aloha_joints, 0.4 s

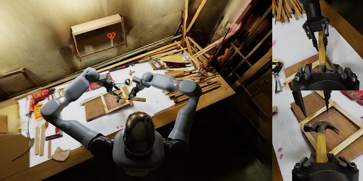R joints -133 -72 83 82 89 -28 -39, 455 94 127, -18 52 -83, 96 -8 -26, 28. L joints 134 29 -99 -90 -46 14 70, 467 181 199, -4 -57 -82, -100 9 -1, 52. Camera -126 6 1345, 48 2 -88, 4 -100 0
[2.330, 0.509, -1.720, -1.578, -0.810, 0.244, 1.215, 0.51, -2.314, -1.262, 1.447, 1.438, 1.560, -0.480, -0.684, 0.27]

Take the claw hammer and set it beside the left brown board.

[2.330, 0.509, -1.719, -1.578, -0.810, 0.243, 1.215, 0.51, -2.308, -1.265, 1.452, 1.430, 1.560, -0.476, -0.688, 0.00]
